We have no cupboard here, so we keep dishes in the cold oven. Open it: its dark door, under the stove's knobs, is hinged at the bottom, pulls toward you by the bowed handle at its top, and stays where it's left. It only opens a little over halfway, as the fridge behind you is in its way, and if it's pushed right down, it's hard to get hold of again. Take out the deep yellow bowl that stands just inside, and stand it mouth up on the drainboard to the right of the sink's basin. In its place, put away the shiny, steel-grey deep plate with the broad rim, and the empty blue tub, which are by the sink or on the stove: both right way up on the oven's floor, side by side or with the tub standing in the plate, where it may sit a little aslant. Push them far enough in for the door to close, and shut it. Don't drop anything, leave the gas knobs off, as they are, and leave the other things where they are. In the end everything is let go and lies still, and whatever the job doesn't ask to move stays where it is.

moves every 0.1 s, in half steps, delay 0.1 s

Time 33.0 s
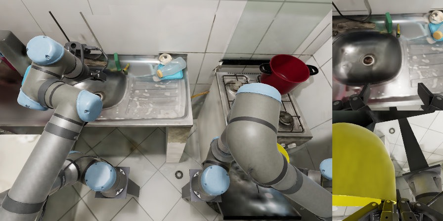C561 R619706290441575529455499411007 L423650371502590544600500497087

R417394574500488500493
R409406584500488500493
R401422596500486500493
R399432599499486502493
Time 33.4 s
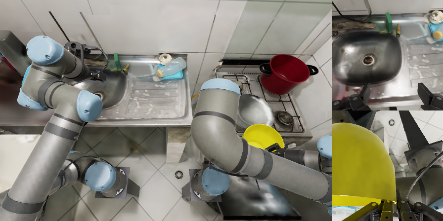C561 R602688304438575524463499407007 L423650371502590544600500497087

R398440603500486500493
R398440603499486502493
R395440604502486501493
R396440602501486503493
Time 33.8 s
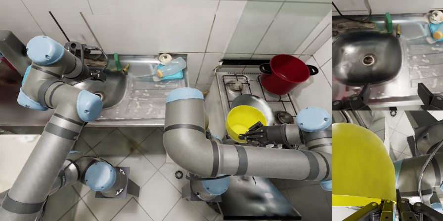C561 R583677323435574518471499404007 L423650371502590544600500497087

R391446600502486501493
R387448597499486502493
R380456594501486503493
R379458592500484504493
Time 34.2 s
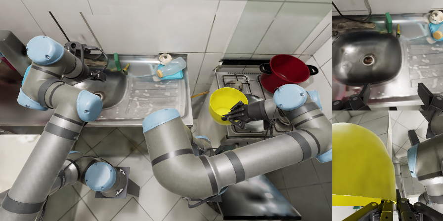C561 R563668341433573513480499402007 L423650371502590544600500497087

R374466588500484504493
R373470585500484504493
R366478581500484504493
R365482578500482504493
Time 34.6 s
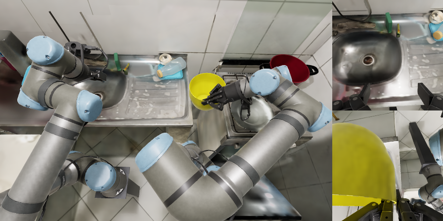C561 R540662357430571507490499401007 L423650371502590544600500497087

R360488574500482506493
R359492570500482506493
R354496566499484508493
R353498563499482508493
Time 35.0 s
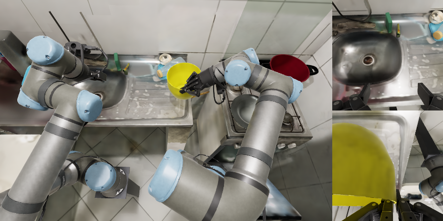C561 R514661370427568498501499400007 L423650371502590544600500497087

R354502561499482508493
R354502561500482506493
R367504555500484506493
R379504551500486506493
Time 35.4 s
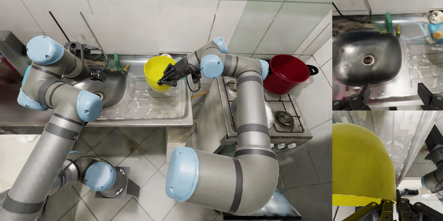C561 R488661381425565490512499401007 L423650371502590544600500497087

R416526537500488506493
R441542527500490506493
R478570513500492506493
R494582504500494506493
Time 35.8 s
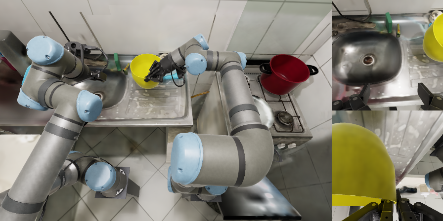C561 R476668387423562485519499402007 L423650371502590544600500497087

R504574500499496504493
R504556501
R502538501
R500534500
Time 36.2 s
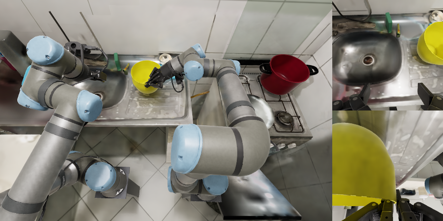C561 R477680387422561483520499402007 L423650371502590544600500497087

R500518500500498500529
R500508500500498500529
R499500497500500500529
R498500499500500500519
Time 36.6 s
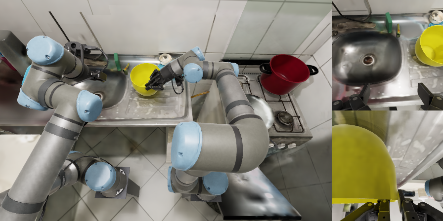C561 R477682387422561483521499402029 L423650371502590544600500497087

R498500499499500502507
hold
hold
hold
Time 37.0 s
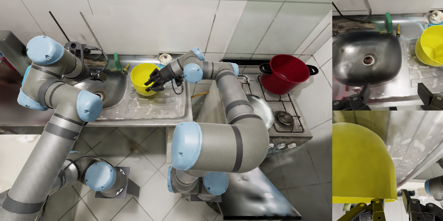C561 R477682387422560482521499402036 L423650371502590544600500497087

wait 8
R510490502
R519480505
R545458510
R562442512503500499500
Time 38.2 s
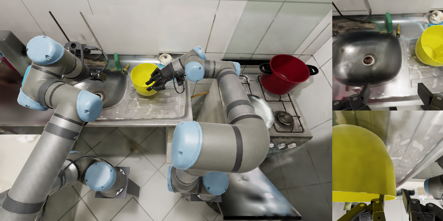C561 R480679387422560482521498402036 L423650371502590544600500497087

R586446504510502497494
R595462492514502497494
R616490475523504496494
R629506462529506498500
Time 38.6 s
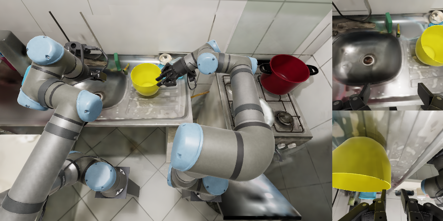C561 R497672387423562488520505402030 L423650371502590544600500497087

R641516454534506495500
R641516454534506495500
R643516454532506495500
R643518454534506495500
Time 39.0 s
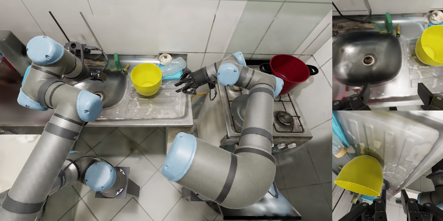C561 R523675378424565504516525405030 L423650371502590544600500497087

R643518454534506495500
R643518454534506495500
R643516454532506495500
R643516454532506495500
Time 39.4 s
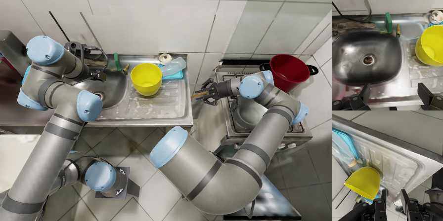C561 R549678370426564521513544411030 L423650371502590544600500497087

R643518453534506495500
R643518453534506495500
R643518453534506495500
R641516454532506495500
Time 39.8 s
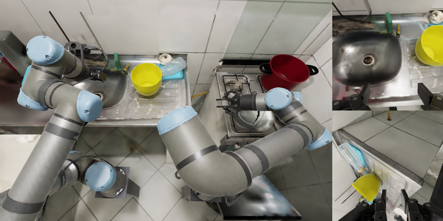C561 R575681361429560537512562422030 L423650371502590544600500497087

R643516454534506495500
R643516454534506495500
R645516453534506495500
R645516453532508495500
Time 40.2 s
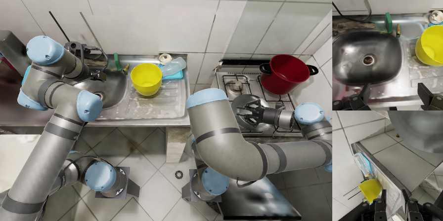C561 R601685353432552552511577437030 L423650371502590544600500497087

R645516453532508495500
R643516453532506495500
R643520453532506495500
R641524452532506495500
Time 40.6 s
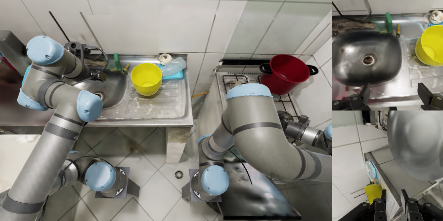C561 R628688345436542565511588453030 L423650371502590544600500497087

R623548449525506494500
R607568448520504497500
R576588451511502498500
R557592455
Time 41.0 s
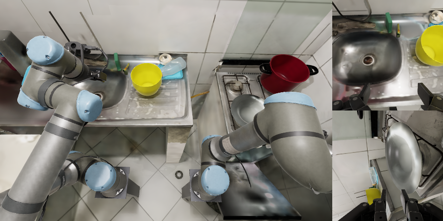C561 R648699335439534572511593466030 L423650371502590544600500497087

R531572469
R518550479
R507520492
R503510497
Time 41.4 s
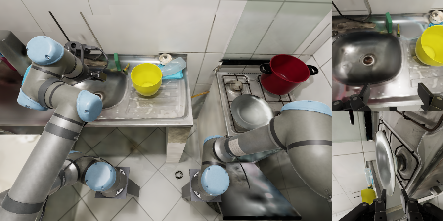C561 R652709331439534572512593466030 L423650371502590544600500497087

hold
hold
R496502505504500501500
R493504508508500503500
R482510519517500506500
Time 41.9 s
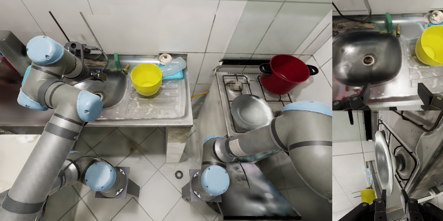C561 R652710332439532573511594468030 L423650371502590544600500497087

R475516527524498509500
R470518534528498510500
R473516533524500509500
R472512535515500506500
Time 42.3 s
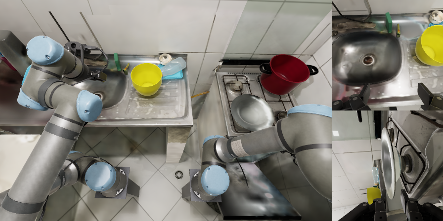C561 R647713337438517576506598483030 L423650371502590544600500497087

R469512538508500503500
R468510540
R468510540
R473506533
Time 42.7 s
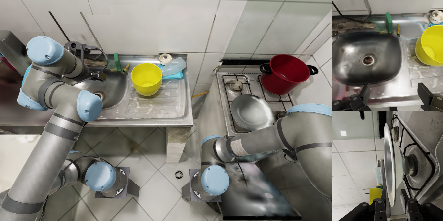C561 R642715343438513577504599486030 L423650371502590544600500497087

R477506528
R488502515501500498470
R495500507501500498470
R500498500500500500471
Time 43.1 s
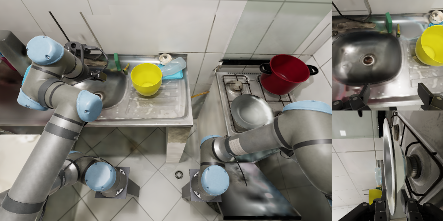C561 R639715347438513577505599487015 L423650371502590544600500497087

R500500500500500500486
R500500500500500500495
R500500500500500500495
R500500500500500500495
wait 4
R502488494
R503478491
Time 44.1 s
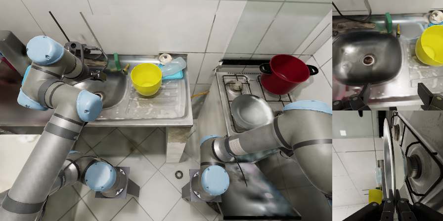C561 R639715347438513577504599487005 L423650371502590544600500497087

R508452477
R511434470
R511438470
R508456479
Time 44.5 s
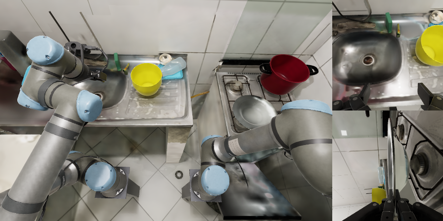C561 R640705342438513577504599487005 L423650371502590544600500497087

R503480491
R503490497
hold
hold
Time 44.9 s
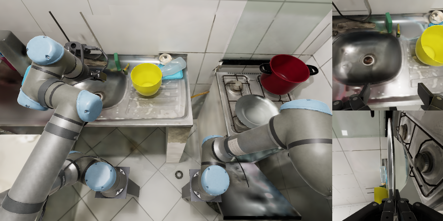C561 R641703341438513577504599487005 L423650371502590544600500497087

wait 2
R502492488494500498496
R504486478489502496496
R511470447475504493496
R516458427465506491496
R524438396449508488496
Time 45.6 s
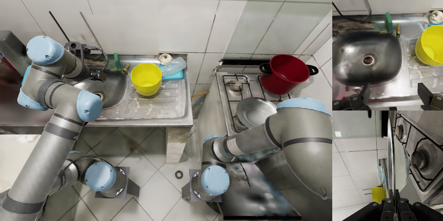C561 R642698333440525576507596474005 L423650371502590544600500497087

R527428380440508484496
R532424367434510482496
R532426367434510482496
R530450377440510484496
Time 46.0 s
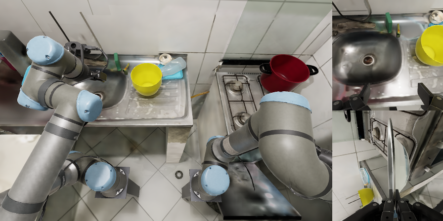C561 R648685310448559562514578438005 L423650371502590544600500497087

R528472389445510486496
R528518412457510489496
R528542429463512491496
R525594454476512495496
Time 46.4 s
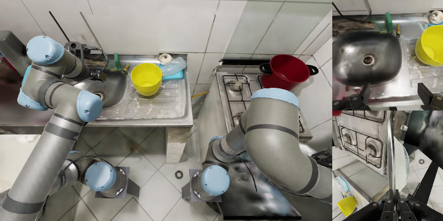C561 R653685293457579544515554417005 L423650371502590544600500497087

R523624466482512498496
R521652482492510499496
R519654488494510500496
R519656494496510499496
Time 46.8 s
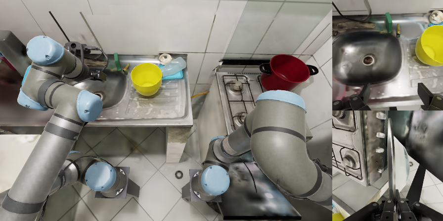C561 R658710289461583540510547412005 L423650371502590544600500497087

R518656496496510500496
R517656500498510499496
R515658506499510502496
R512656515502508501496
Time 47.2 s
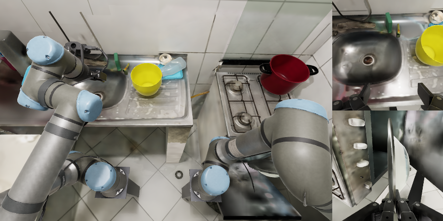C561 R661738288464584541505545411005 L423650371502590544600500497087

R509656521502506501496
R503654531506504500496
R501654537508502501496
R499652544510500502496
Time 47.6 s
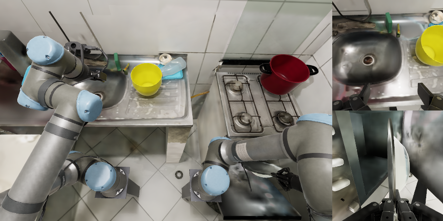C561 R663766293465582545502548412005 L423650371502590544600500497087

R497650548511500500496
R494650551513500500496
R494650551513500500496
R496648556513500500496
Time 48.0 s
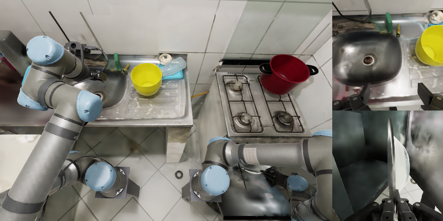C561 R662794302465579551502554416005 L423650371502590544600500497087

R498646559513500500496
R497642567515500501496
R497640571515500501496
R497634582515500501496
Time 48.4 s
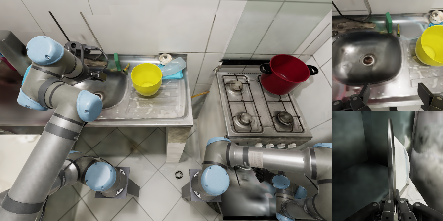C561 R662820313465574557501561421005 L423650371502590544600500497087

R495632588515500501496
R494626596515500501496
R495622600517500500496
R495616605517500500496
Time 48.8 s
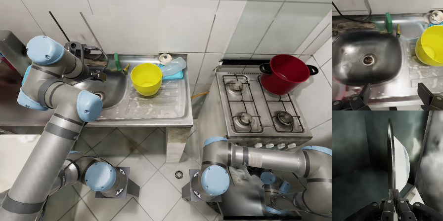C561 R662843330465568564501569427005 L423650371502590544600500497087

R495616607517500500496
R495610607515500501496
R496608603515500501496
R496586581513500500496
